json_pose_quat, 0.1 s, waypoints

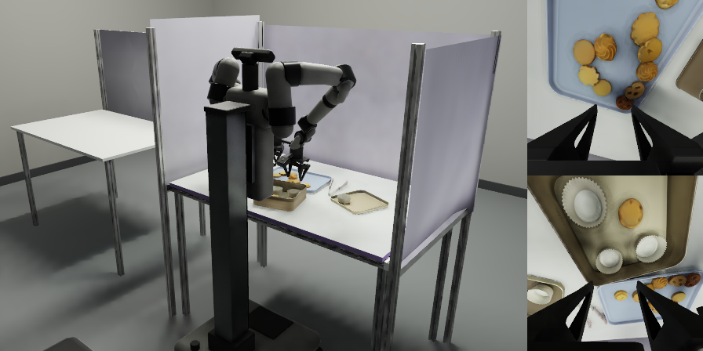R 312 -7 90, 0 4 -100, 4 100 4, 67. L 423 185 87, 1 1 -100, -89 -45 -1, 53. Base. Camera -1312 -1149 819, 73 59 -34, 63 -78 0
{"right": {"position": [0.312, -0.007, 0.090], "rotation": [0.002, -0.019, -1.000, -0.022], "gripper": 0.067}, "left": {"position": [0.423, 0.185, 0.087], "rotation": [0.008, -0.852, 0.524, 0.000], "gripper": 0.053}, "base": [0.000, 0.000, 0.000]}

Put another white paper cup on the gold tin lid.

{"right": {"position": [0.302, 0.026, 0.093], "rotation": [0.006, 0.053, -0.997, -0.048], "gripper": 0.068}, "left": {"position": [0.457, 0.184, 0.085], "rotation": [0.008, -0.872, 0.489, -0.002], "gripper": 0.055}}
